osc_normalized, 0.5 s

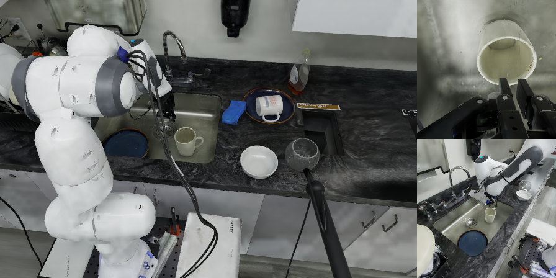R 517 -41 75, -2 -27 -96, 100 -9 1, 13. Camera -263 -297 944, 62 9 -78, 14 -99 0

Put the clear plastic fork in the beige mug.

[0.014, -0.397, -0.037, -0.656, 0.068, 0.042, 1.00]
